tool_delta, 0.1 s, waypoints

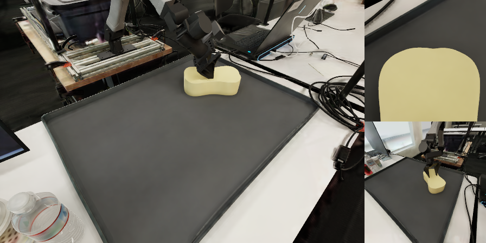R 110 397 656, 73 68 6, 6 2 -100, 59. Camera 465, 0 72 70, 100 0 0

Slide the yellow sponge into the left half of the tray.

R498507489500499500495
